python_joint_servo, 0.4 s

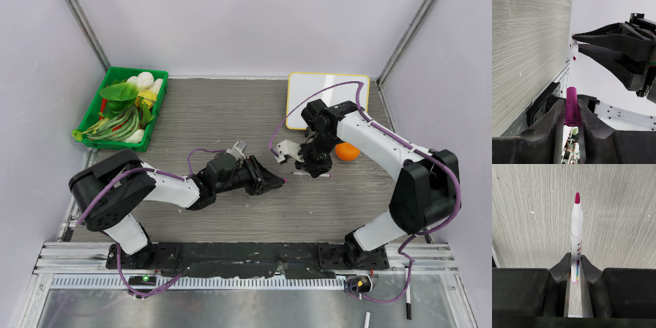R joints 24 89 68 -69 -14 -70, 228 -196 116, -10 22 -97, 99 8 -8, 9. L joints -54 95 31 47 13 -86, 189 -83 137, 35 -90 -27, 11 -25 96, 11. Camera -155 20 836, 50 -1 -87, 0 -100 1
right.servo_j([0.418, 1.549, 1.181, -1.207, -0.239, -1.221])
right.gripper.move(0.009)
left.servo_j([-0.940, 1.650, 0.542, 0.819, 0.235, -1.508])
left.gripper.move(0.011)

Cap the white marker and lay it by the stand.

right.servo_j([0.424, 1.516, 1.162, -1.218, -0.237, -1.525])
right.gripper.move(0.000)
left.servo_j([-0.950, 1.665, 0.579, 0.810, 0.222, -1.511])
left.gripper.move(0.000)
